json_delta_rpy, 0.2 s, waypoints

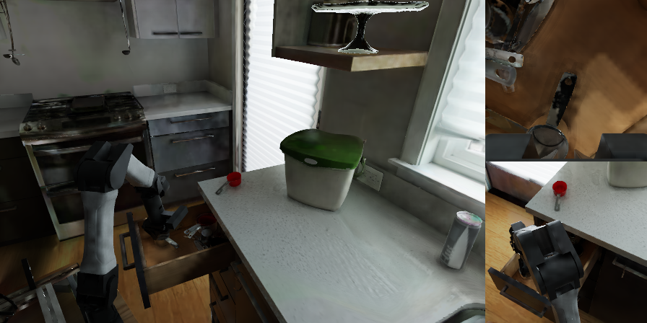R 259 238 -103, 15 -7 -99, -88 -46 -10, 19. Camera -56 -581 603, 61 66 -44, 74 -67 1

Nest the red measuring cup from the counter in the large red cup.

{"arm": {"position": {"x": 0.8, "y": -0.1, "z": 3.9}, "rotation": {"roll": -0.1, "pitch": -0.2, "yaw": 0.1}, "grip": 0.25}}
